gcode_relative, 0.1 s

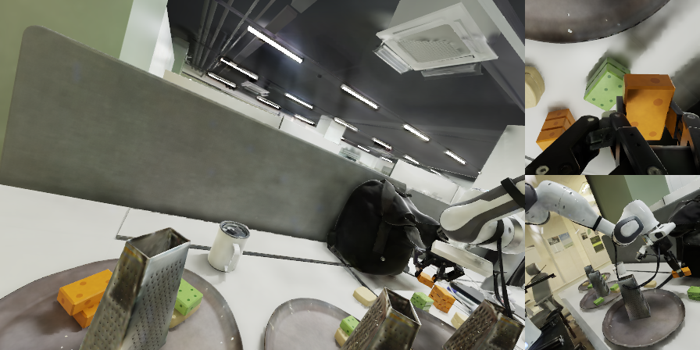R 636 -382 112, 16 -23 -96, 80 60 -1, 41. Camera 312 513 346, 88 -45 -16, -37 -86 36

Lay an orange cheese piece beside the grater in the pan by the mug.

G91 G1 X0.5 Y12.0 Z0.2 A0.1 B0.2 C-1.2 S0.3
